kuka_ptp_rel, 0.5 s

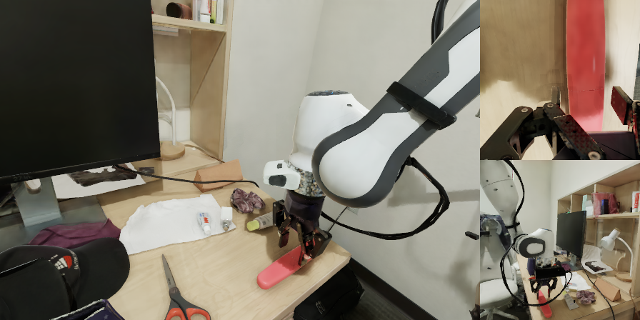R joints -6 14 7 -141 -2 154 -75, 474 10 37, -3 1 -100, -98 21 3, 57. Camera 314 406 440, 59 -68 -43, -73 -68 9

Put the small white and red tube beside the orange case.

PTP_REL {A1 5.49, A2 8.52, A3 -3.19, A4 15.29, A5 0.78, A6 -6.44, A7 39.42}
GRIP(56.3)
